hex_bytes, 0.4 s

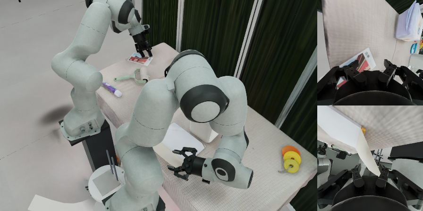R 69 1007 592, -82 36 45, -35 33 -88, 60. L -67 1063 1380, 38 82 -43, 54 -58 -61, 85. Camera 1092, 0 74 67, 100 -1 0

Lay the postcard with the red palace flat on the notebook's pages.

8008008008008008004C17F97A27BC800800800000
